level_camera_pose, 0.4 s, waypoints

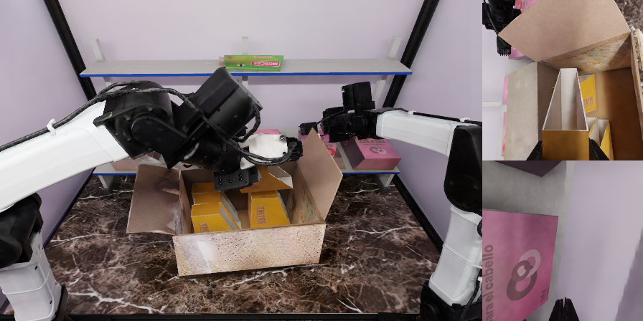R 268 456 710, -19 57 80, -13 -82 55, 0. L 23 326 360, 51 71 49, 7 54 -84, 31. Camera 653, -1 65 76, 100 1 0
R567614427481557580487418555000 L506581340551571549507554416031

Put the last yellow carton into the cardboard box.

L509585335550575544509546411029
